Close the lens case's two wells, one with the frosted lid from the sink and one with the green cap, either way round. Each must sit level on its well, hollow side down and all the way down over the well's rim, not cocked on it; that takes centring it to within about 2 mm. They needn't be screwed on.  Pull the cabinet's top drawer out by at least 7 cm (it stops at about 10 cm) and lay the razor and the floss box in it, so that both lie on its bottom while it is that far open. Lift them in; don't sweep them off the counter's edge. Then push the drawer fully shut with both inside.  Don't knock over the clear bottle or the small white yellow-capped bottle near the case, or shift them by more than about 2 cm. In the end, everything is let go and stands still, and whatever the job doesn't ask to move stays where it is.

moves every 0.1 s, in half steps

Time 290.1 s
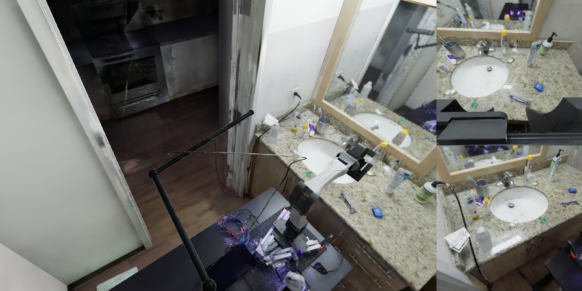C546 R665739433561566544559500419073

R504520523500502500492
R508538546498502501492
R513560563
R513570552495506507500
R519588550491510511495
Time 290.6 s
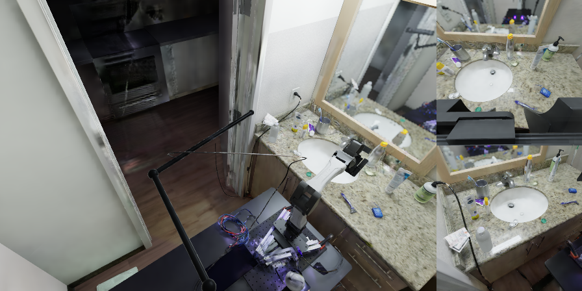C546 R666741441562563547560501420064

R522592553491512511495
R521594564491510508500
R518584551492508507500
R518586548492510507493
R518584551492510507493
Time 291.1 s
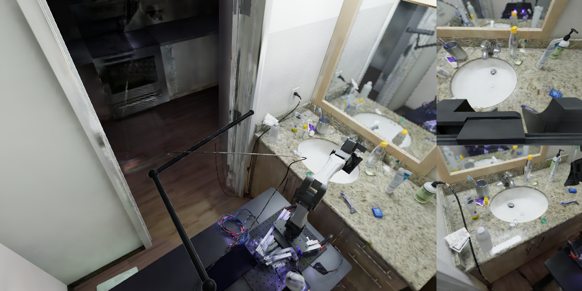C546 R669751452561564546558502419052

R518592564492510507495
R512588550491508508500
R514588549492510507500
R514586549493510504500
R516594561491510505500
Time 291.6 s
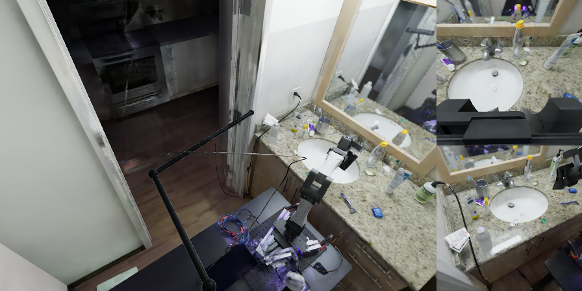C546 R671761464562565544557502418052

R509588547490508506500
R512586548491508505500
R516572552494508502500
R518572566497508500500
R516562558496508501500
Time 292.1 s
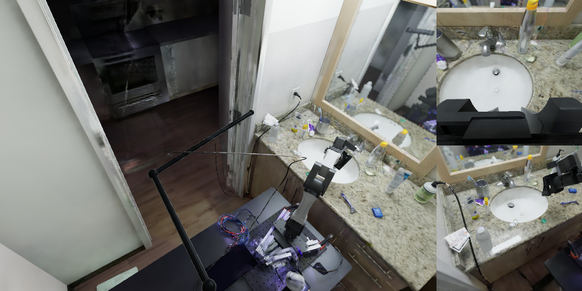C546 R673774475560569541555501417052

R513564558497508503500
R516564558497508503500
R518572566497508500500
R512568553496508501500
R506576550494508502500
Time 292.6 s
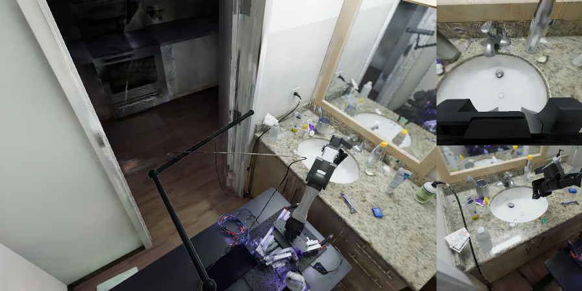C546 R675782487561569540553502415052

R508578552494508502500
R514582562494508502500
R509576547494506502500
R505588536493506504500
R501598526491506502500
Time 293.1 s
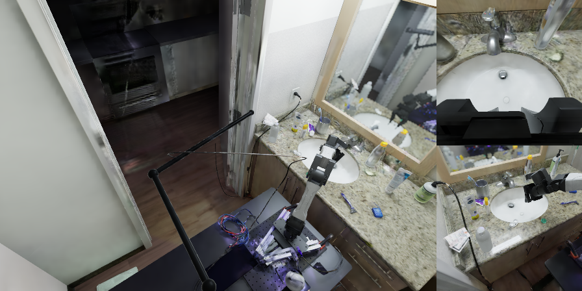C546 R677792497561570539552503414052

R502602527493506501500
R497614518493504501500
R492614509493504501500
R494606502496504501500
R491594492493504501500
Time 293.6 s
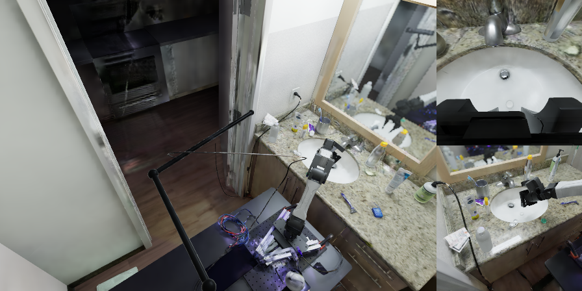C546 R679804501562568539551504414052

R487598485490504504500
R486598483488504505500
R484598482488502505500
R482598479487502503500
R480594477485502505500
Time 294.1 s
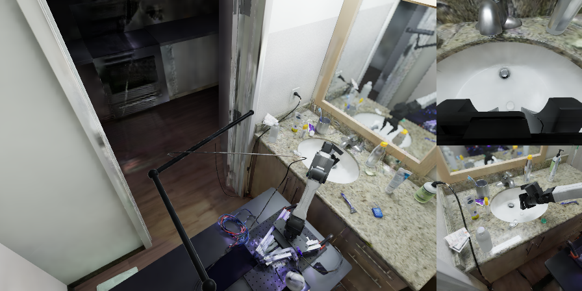C546 R679810502562567540550505414052

R480588477485502505500
R482584479485502505500
R482584476485502505500
R481588475485502505500
R479584473484502506500
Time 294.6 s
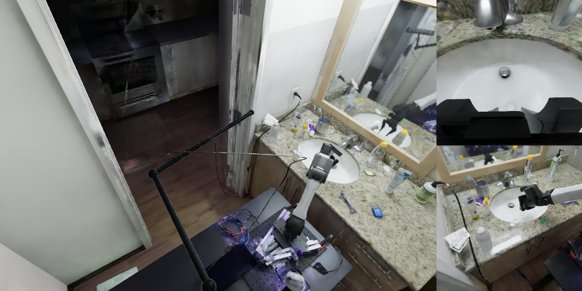C546 R679813503563567540550505414052

R478580471484502506500
R479574473484502506500
R479570473485502505500
R479568473485502505500
R479570473484502506500
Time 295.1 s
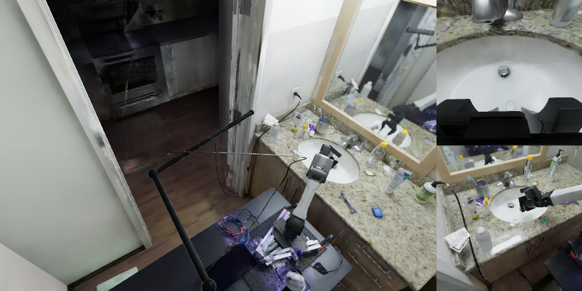C546 R679816502563567539550504414052

R481562475485502507500
R487542482490502506500
R495516488
R499496496
R500494497
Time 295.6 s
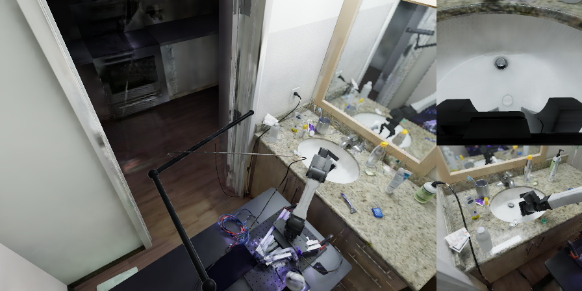C546 R676823500561571535549501413052

R500494497
R500494497
R500494497
R502492499
R501492502
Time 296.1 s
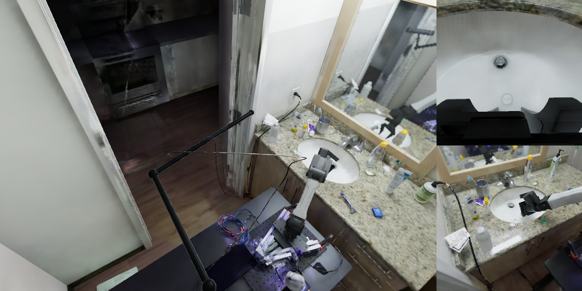C546 R676824499561572534549500413052

R503490503
R504490505
R504490505
R504488505
R504490505
R504490505
R504490505
R502490506
R502490506
R502490506
R519486518508500493500
R530484532512500490500
R533484535514500488500
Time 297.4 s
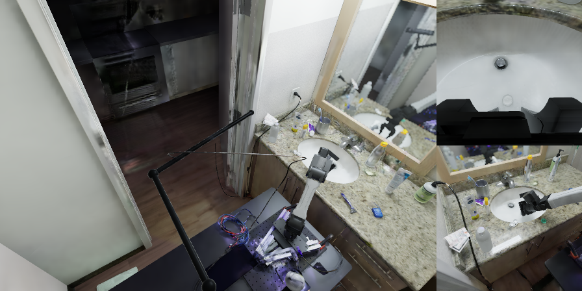C546 R677822500561570536549501413052

R529500533512498490500
R524524524508498491500
R519536513502498493500
R514548507
R511554501
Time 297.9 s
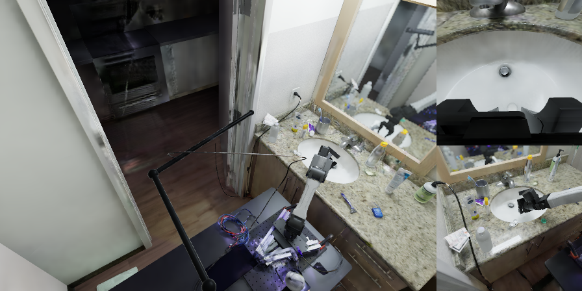C546 R679820504564566540549505413052

R510556499
R510558499
R510558499
R511558498
R511552498
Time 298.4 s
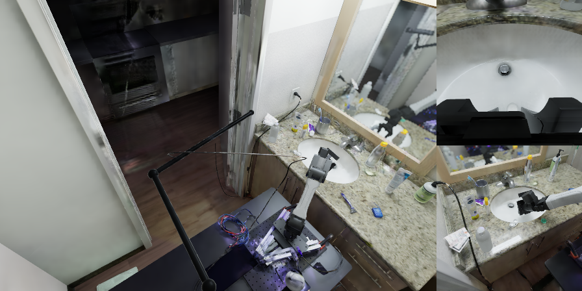C546 R679824505564566540549504413052

R511544498
R511538498
R511536498
R511536498
R510538496
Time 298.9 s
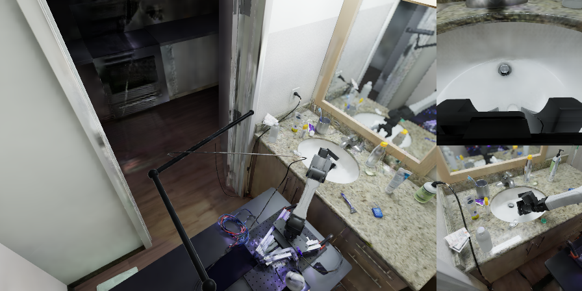C546 R680825505564565540550504413052

R507534496
R506522495
R504506499
R504496502
hold
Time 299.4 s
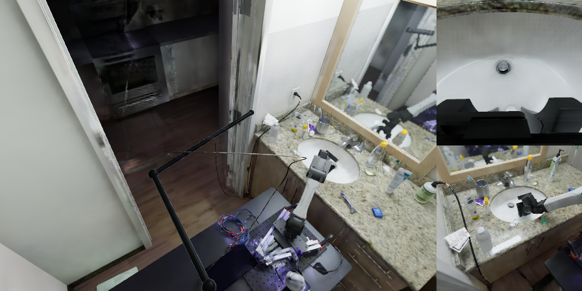C546 R681829504564565540551503414052

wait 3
R496506495498502501500
R493510492495502504500
R491516487494500505500
R488520484492500507500
R486526481491500508500
R482530476488500510500
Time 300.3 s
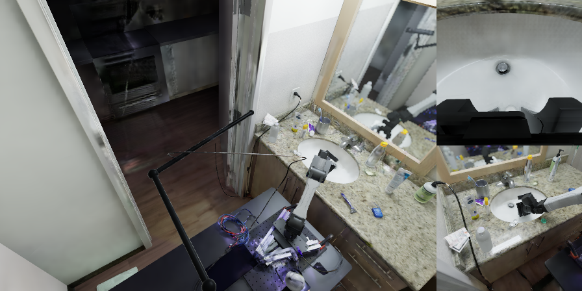C546 R681829504565565539550502414052

R481534472485500510500
R478538469484500512500
R479534470485500510500
R479534470485500510500
R479534470485500510500
R479534470485500510500
R479534470485500510468
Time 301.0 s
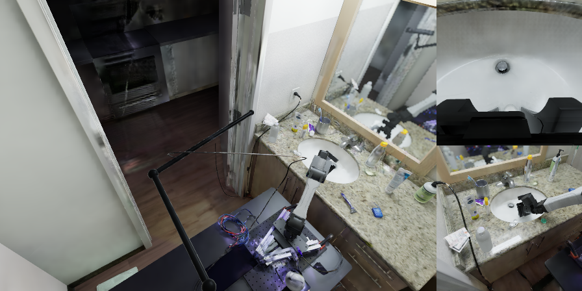C546 R681830504565566538550501413045

R481532472485500510468
R476532478489498512481
R471532485491496514494
R471530485491496514494
R476530484491498511494
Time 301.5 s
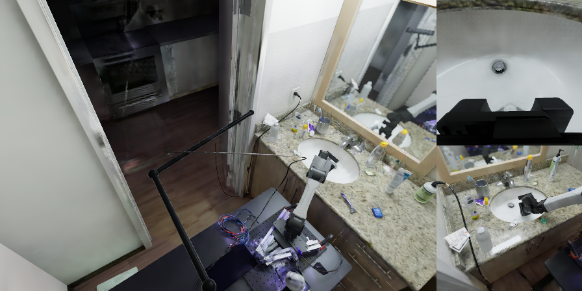C546 R682830502566566536548499412026

R477510483494498511504
R480492483497498508500
R480466483498498507500
R480442483500498506500
R484402488
R492368497
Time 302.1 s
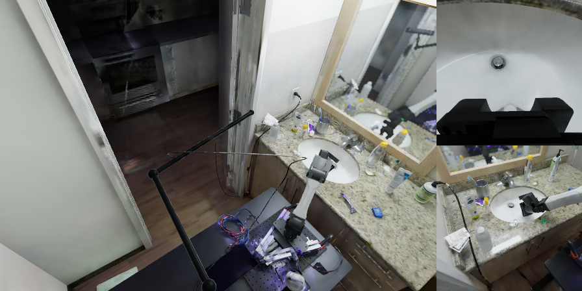C546 R679828498561572533550497413026

R506328516506500498500
R518336532516502491500
R528346545524502485500
R529366546528502481490
R532336552528502481504
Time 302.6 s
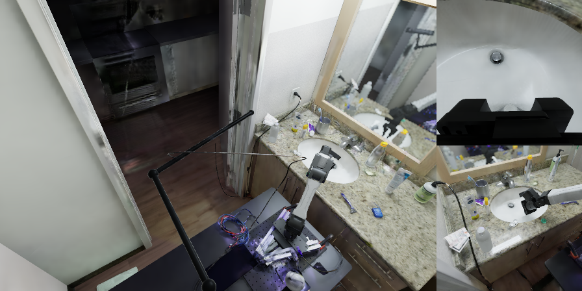C546 R676821495556579526551492414026

R536340556530502479500
R538342562536502477500
R537360558536502477500
R534330555534502478500
R534336555533502480500
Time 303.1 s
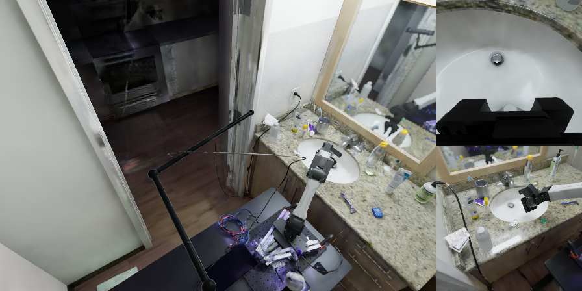C546 R676815496555580525551492414026

R537338558536502477500
R534358555536502477500
R530332550533502477500
R532336552533502477500
R536338556534502475500
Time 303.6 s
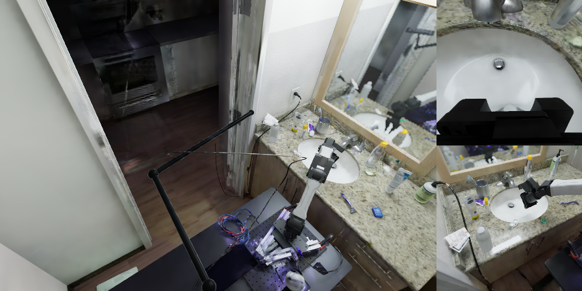C546 R677806498555579526551493414026

R532362549534502475500
R500366543536488477500
R470358545540474476490
R475358548540474476504
R498356568545480472500
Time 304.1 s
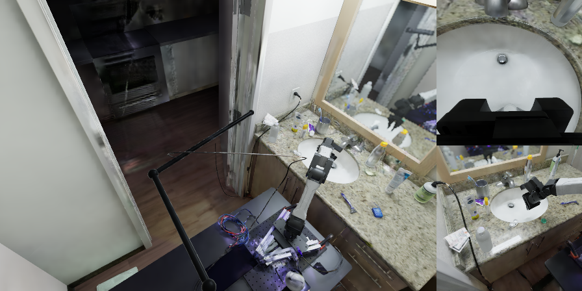C546 R670803495551581530557494418026

R526364578545488469500
R505372567545478469500
R475370559546466471490
R477370559546470471504
R498362571548478469500
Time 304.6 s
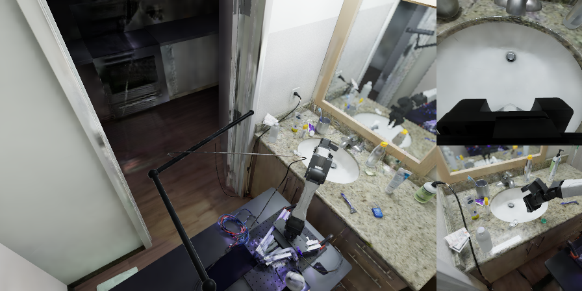C546 R664801495546580538567497426026

R523364578549488468500
R532374567543492470500
R502376557545480472500
R472372556546466471500
R446376557550456472500
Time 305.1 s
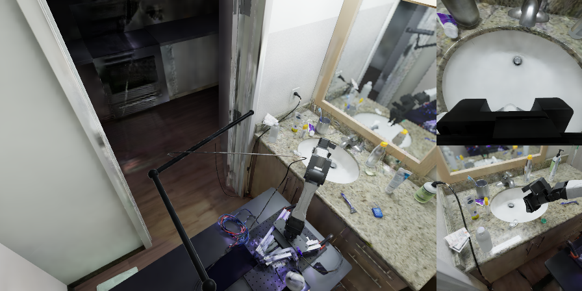C546 R660798496543576548575500433026

R436380566551448474500
R433390569551446474490
R434398565551446474504
R439404561551450474500
R447404561550454475500
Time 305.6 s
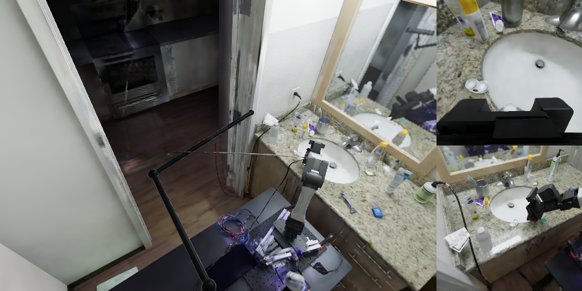C546 R644797497527570566591504459026

R459400562550462478500
R465404560544468483500
R456410556541470486500
R448414553539470490500
R447420546536470490500
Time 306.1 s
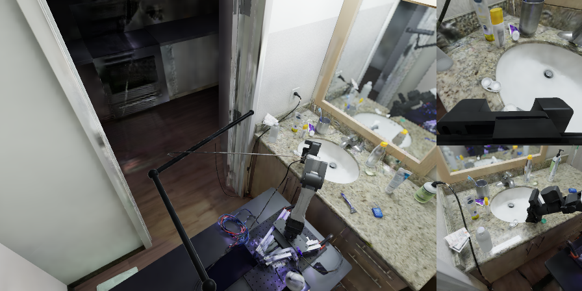C546 R639795500518563575596504474026

R463426540535476488490
R480428535532482485490
R486428533532486485504
R483430533531486487500
R483430533531486487500
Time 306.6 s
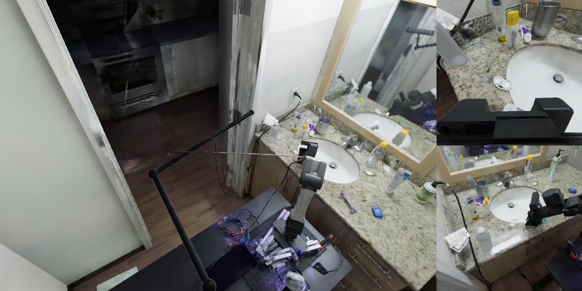C546 R634795501511560579598505483026

R488430532528490486500
R495430531528492486500
R499430530526496488500
R501430528526496488500
R504430529526498488500
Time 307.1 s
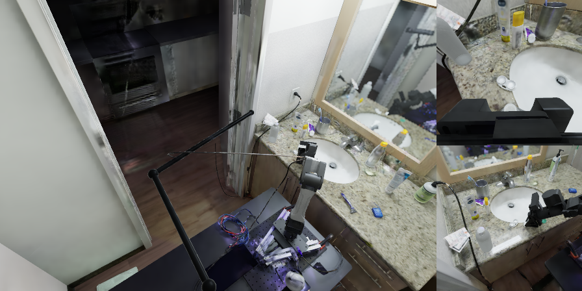C546 R632795501508560580599505486026

R504430529526498488500
R506430529526498488500
R511436531526498488500
R512452526522500492500
R509472519513500494500
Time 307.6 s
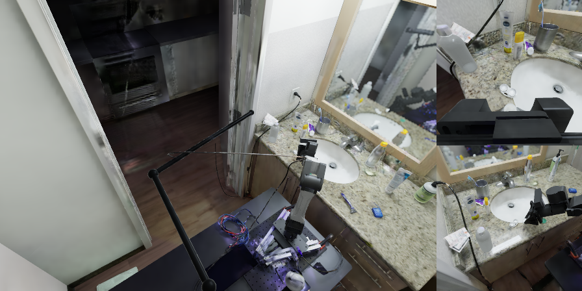C546 R632787504510551585599502488026

R506490510506500498500
R504500505
hold
hold
R502504499
